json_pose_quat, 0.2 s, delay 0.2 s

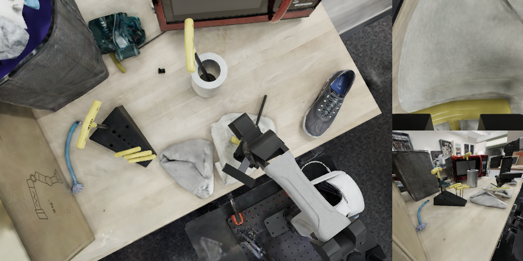R 319 11 33, -3 0 -100, 84 54 -3, 11. Camera 388 178 896, 4 -2 -100, -46 -89 0
{"arm": {"position": [0.319, 0.011, 0.033], "rotation": [0.015, -0.482, -0.876, 0.007], "gripper": 0.011}}

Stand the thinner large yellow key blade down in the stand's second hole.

{"arm": {"position": [0.320, 0.018, 0.081], "rotation": [-0.028, -0.483, -0.874, -0.043], "gripper": 0.000}}
